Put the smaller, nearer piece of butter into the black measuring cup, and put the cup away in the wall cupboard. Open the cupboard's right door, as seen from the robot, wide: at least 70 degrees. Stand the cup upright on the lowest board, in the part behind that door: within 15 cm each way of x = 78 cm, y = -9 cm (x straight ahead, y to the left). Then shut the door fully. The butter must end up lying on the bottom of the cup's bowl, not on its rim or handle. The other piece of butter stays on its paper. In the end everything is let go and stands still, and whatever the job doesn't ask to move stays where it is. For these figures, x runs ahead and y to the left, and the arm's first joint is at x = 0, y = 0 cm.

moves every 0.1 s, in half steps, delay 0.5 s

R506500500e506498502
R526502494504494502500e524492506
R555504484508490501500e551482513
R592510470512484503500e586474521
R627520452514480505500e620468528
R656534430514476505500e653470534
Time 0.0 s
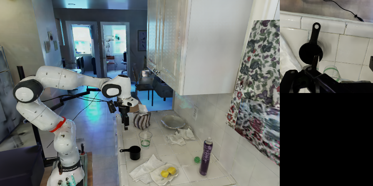C520 R478644477499600497471503596087e365562442

R676550406512474505500e677476537
R687566382510474503500e693488536
R685578360506474502500e698502531
R676588342502474500500e696518523
R660590333496474498500e684530518
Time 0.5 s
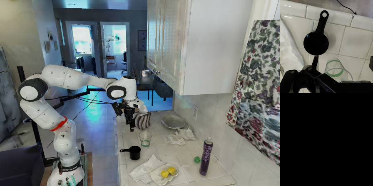C520 R489645472500600502463498593087e374559443

R638586335494474498500e665540511
R613578350492476499500e641544507
R586562378492480499500e612540503
R561542416494484498500e576532503
R539522457498490498500e544520501
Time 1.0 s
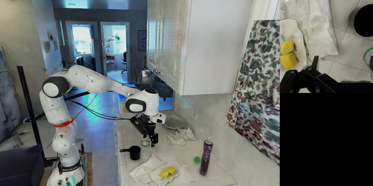C520 R516655451499600506451495587087e401557448

R523506484500494498500
R514498499
R508496501
R504498502
hold
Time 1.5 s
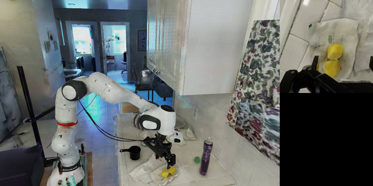C520 R534670423499600500440500580087e425564449

hold
hold
hold
hold
hold
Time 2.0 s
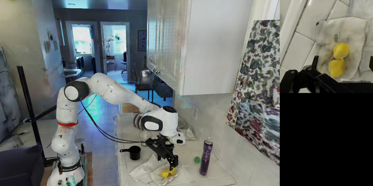C520 R537670420499600498439501579087e427565449

hold
hold
hold
hold
R507530512500490500480
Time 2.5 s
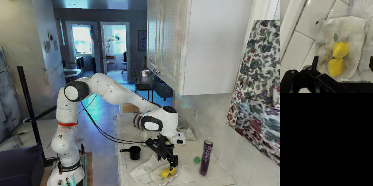C520 R537670421500600500438500579087e428565449

R511558519500482500480
R509556519500484500483
R505570514500486500487
R503574510500490500494
R498566504500494500495
R494558502
R494536500500498500460
R494516500500498500460
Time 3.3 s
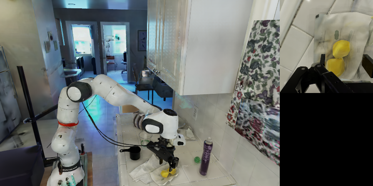C520 R539676423500600500433500574066e430566449

R494502502502498500460
R494496502502500500460
R494496502502500500460
R494496502500500500468
R494496502500500500468
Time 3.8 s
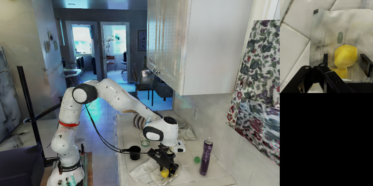C520 R540687423500600499431500572054e436569450

R494496502500500500468
R494496502
R494496502
R494496502
R494496502
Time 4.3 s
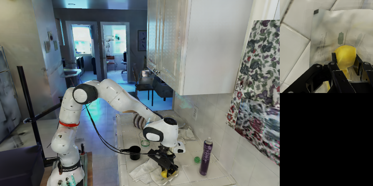C520 R540688423500600500431500572032e436569450

R494464500
R496430500
R479394513500504500490
R462370525500510502490
R441390542498516504490
R425422555498522504490
R412458564496524506490
R429486547496518506490
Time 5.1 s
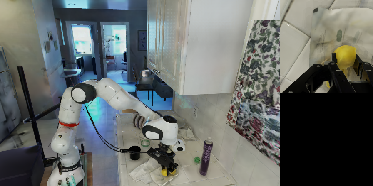C520 R540683424501600500430501572032e433568450

R427496545496520506490
R427498545496522504490
R421496551496526504490
R440492540496520502490
R439490542496520500490
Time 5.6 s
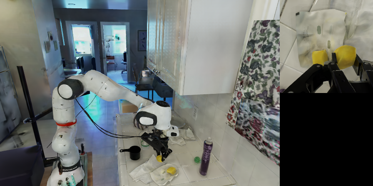C520 R531667432502600501437500577032e418561449

R437490544496522500490
R429492551496526500490
R444492540496520498490
R442490540496520498490
R446490538496522498490
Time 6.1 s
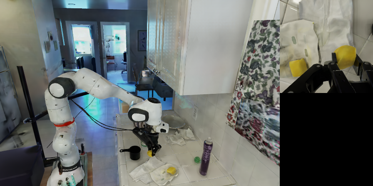C520 R519666442500600501445499584032e407558448

R448490537498522498490
R452492533498520498490
R465492522496516498490
R471492518496514498490
R479492513496514498490
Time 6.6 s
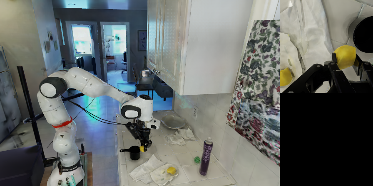C520 R508666451499600501454499589032e397557447

R483492513496512498490
R487492511496512498490
R489492509498510498490
R491492509498510500490
R490492507498510500490
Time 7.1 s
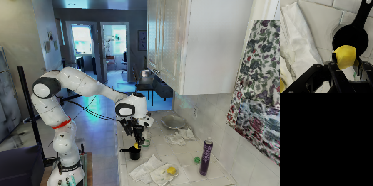C520 R500665458499600501462499592032e388557445

R492492507498510500490
R494492504498508500490
R498492502498506500490
R502492502498506500490
R504492500498506500490
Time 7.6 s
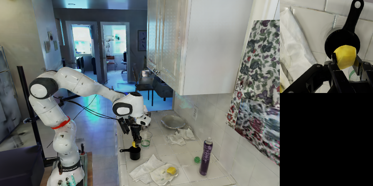C520 R496665460500600501465499594031e385557445

R504492500498506500490
R504492500498506500490
R506492500
R506494498
R504494496
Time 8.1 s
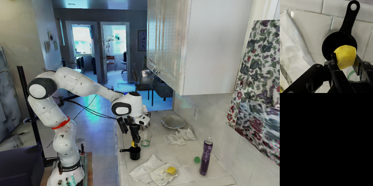C520 R495665461500600501467499594031e383557445

R504496496
R504496496
hold
hold
hold
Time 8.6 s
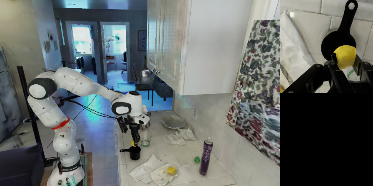C520 R495665462501600500469500595031e383557444

hold
hold
hold
hold
R496522498
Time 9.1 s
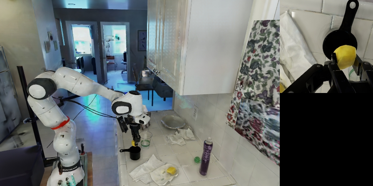C520 R496664461501600500470500595031e383557444

R490540495
R490556495
R492566497
R500570498
R502570500500498494490
R504566500502498494490
R504560500502498494490
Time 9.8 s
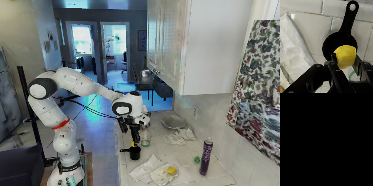C520 R494666461499600500470500595031e384557444

R504542500502498494490
R504526500502498494490
R504514502502498494514
R504508502503498492506
R504506502503498492506
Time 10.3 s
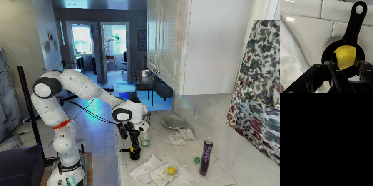C520 R493676460497600499470500595031e389557446

R504506500503498492500
R500506500
R496504500
R496500500
R496496500
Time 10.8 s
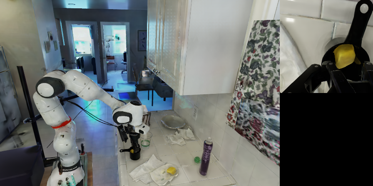C520 R493680460497600499470500595036e392557447

R498494500
R498494500
R498462500
R498428500
R501388508502502496500
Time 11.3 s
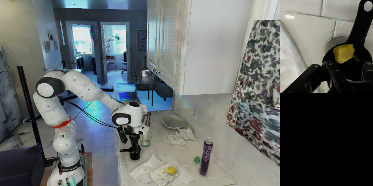C520 R494682460500600499469501595037e391557446

R501354514501504492500
R506338528505504482500
R506334538504506476500
R507340548506510472500
R505348554508510471500
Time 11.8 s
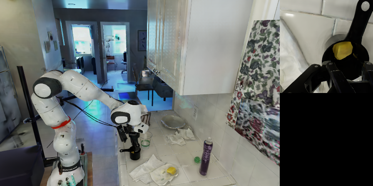C520 R495677461502600500468500595037e387557445

R510354563508512473500
R513360569508512473500
R519362577508510475505
R521364581508510475505
R527366582510510473506
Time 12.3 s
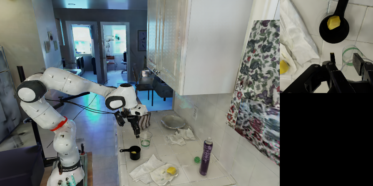C520 R498649466520598504469502595037e370560441

R532366584510510473500
R536366586510510471500
R538366586510510471500
R538368586510508471500
R541368583510510471500
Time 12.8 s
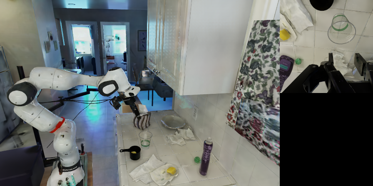C520 R501622477541591508473504596042e359564440

R543368579510510471506
R547368577508510471506
R551370577506510470506
R555370579506512470500
R559372582508512471500
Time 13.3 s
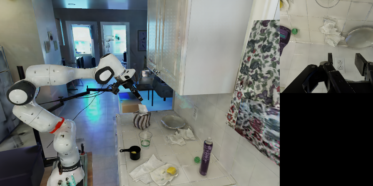C520 R505595492559579513476503597044e356565441

R562374584508510471500
R561390576508510475500
R558406566507508480500
R551444547505508490500
R544472531504506498500
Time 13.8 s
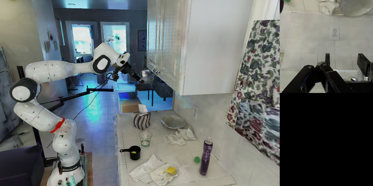C520 R508571503575565515479502598052e356565445

R539492519504504502500
R535502514
R531506512
R531506512
R527506510
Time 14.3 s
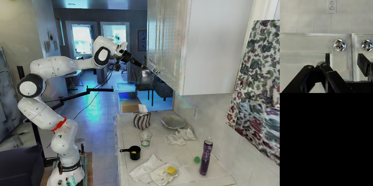C520 R512550515586550515482502598052e360563452

R521504509
R510502505
hold
R496498500
R492498499
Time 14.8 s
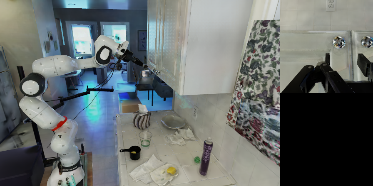C520 R515549516586549515483500599052e363562453

R494500496
R494502496
R494502496
R494502496
R494504496
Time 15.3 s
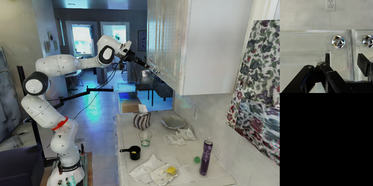C520 R518549518585550514484499599052e366561454

R496504496
R496506496
R498508496
R498508496
R498506496
R498502496
hold
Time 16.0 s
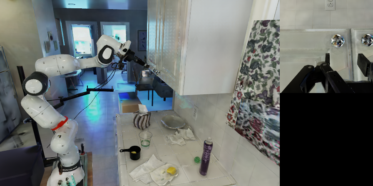C520 R517548518586550515484499599052e365561454

hold
hold
hold
hold
R522518505
R543532509
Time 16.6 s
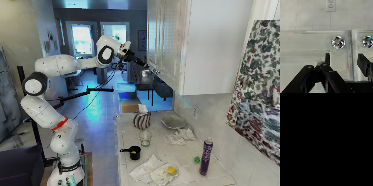C520 R517549517586550514484500599052e365561454

R563546514
R580552523
R584546529
R582540529
R572528527
R564518526504498496500
R546504525504498496500
R532492524504498494500
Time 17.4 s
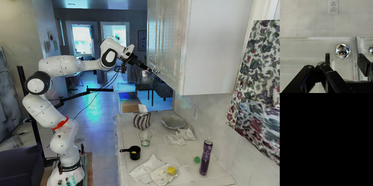C520 R523556517585552512485501599052e369560455

R522484523504496494460
R515482521504496494460
R515484519504496496460
R517486511504498496460
R518486505504500496466
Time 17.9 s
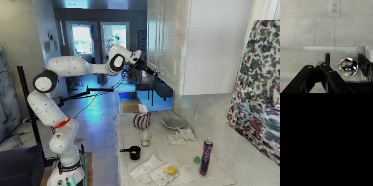C520 R533564518584552512486501599052e376559458

R518486505504500496466
R518486505504500496466
R518486505
R518486505
R518486505
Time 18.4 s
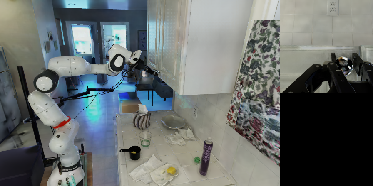C520 R533564520585552513485501599034e376559458

R518486505
R490486497504488496490
R461486490504478496490
R453486487504476496490
R428486477502470496490
R410486470502466496490
R397486463502462494490
R414486468502470494490
R413486462502468494490
R411486456502468494490
R403486450504464494490
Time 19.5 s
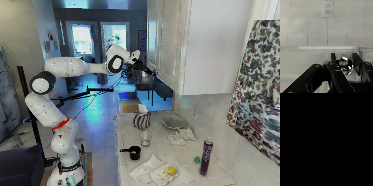C520 R528564519583552521475500597034e373559453

R419486457502470494490
R417486449502468494490
R414486443502466496490
R408486436502462496490
R424486445502468496490
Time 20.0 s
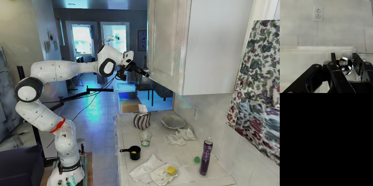C520 R514564513578552535459500591034e363563440

R424486439504468496490
R426486435504466496490
R421486427504464496490
R436486440504470496490
R438486434506468496490
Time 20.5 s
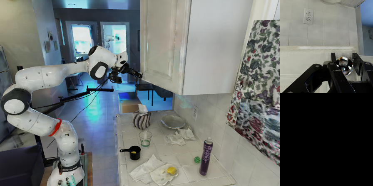C520 R503564506571552547445500584034e357569426

R439484430506468496490
R435484422506464496490
R448484437506470496490
R450484433506468496490
R451484429506466496490
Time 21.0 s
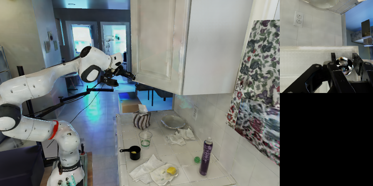C520 R490564495561553559430500571034e352579411

R451484421506462498490
R460484438506468498490
R464484434506468498490
R465484430506466498490
R463484420504462498490
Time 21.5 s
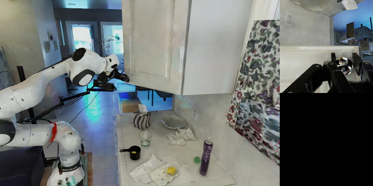C520 R482564484552552568420500560034e350588401

R470484438504468498490
R474484434506466498490
R475486427504464498490
R475486417504460498490
R480486435504466498490
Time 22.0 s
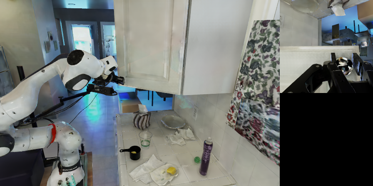C520 R474564469538552577411500545034e352595393

R484486433504466498490
R485486429504464498490
R487486417504460498490
R488486435502466498490
R493486430502464498490
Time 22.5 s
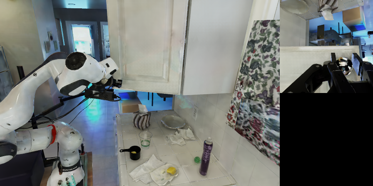C520 R470564454524551582404499529034e357598388

R495486426502462498490
R499486416500458498490
R498486434500464498490
R500486434500464498490
R502486434500464496490
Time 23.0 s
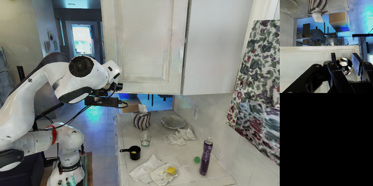C520 R469564440510550586401499513033e367600382

R501486452498470496522
R498486472498476496522
R493486490498484496522
R494488502498488496516
R499492508498490496507
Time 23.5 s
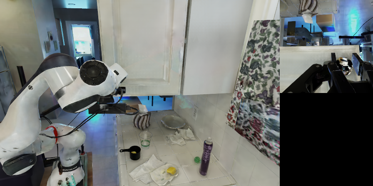C520 R470564426496549587400498496033e380601379

R499494514498490496500
R503494516498490498500
R503494514500492498500
R502496506
hold
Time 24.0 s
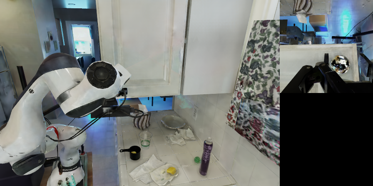C520 R469563419489549587401499489056e388600378

R498500494
R498500494
R502508468502502502500
R506516441
R508518439500502500500
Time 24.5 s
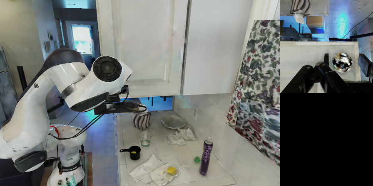C520 R470562422486551585401500484056e390598379

R511542449498506500500
R514566465494508498500
R512590475492510499500
R505576486492508499500
R502582498494510498500
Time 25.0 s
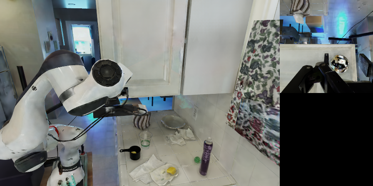C520 R470563417486549586401500484056e390598379

R507588510496512496500
R511602519494514496500
R511586521496512496500
R514588527496512494500
R516592533496514494500
